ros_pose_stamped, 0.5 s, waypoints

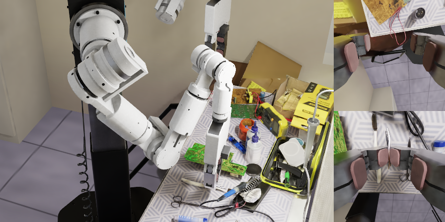R 327 -380 54, -4 1 -100, -48 -88 1, 15. L 463 233 155, 0 0 -100, -64 -77 0, 101. Base. Camera 3 -1626 1310, 11 80 -60, 99 -14 0
right_pose: {position: {x: 0.3268, y: -0.3801, z: 0.0539}, orientation: {x: -0.968, y: 0.249, z: 0.018, w: 0.001}}
right_gripper: {position: 0.0153}
left_pose: {position: {x: 0.4629, y: 0.2329, z: 0.1547}, orientation: {x: 0.940, y: -0.342, z: 0.001, w: 0.001}}
left_gripper: {position: 0.1010}
base: {forward: 0.0000, left: 0.0000, turn_left: 0.000}

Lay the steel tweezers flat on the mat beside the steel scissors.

right_pose: {position: {x: 0.3225, y: -0.3828, z: 0.0438}, orientation: {x: -0.968, y: 0.249, z: 0.019, w: 0.002}}
right_gripper: {position: 0.0149}
left_pose: {position: {x: 0.4627, y: 0.2327, z: 0.1546}, orientation: {x: 0.940, y: -0.342, z: 0.001, w: 0.001}}
left_gripper: {position: 0.1007}
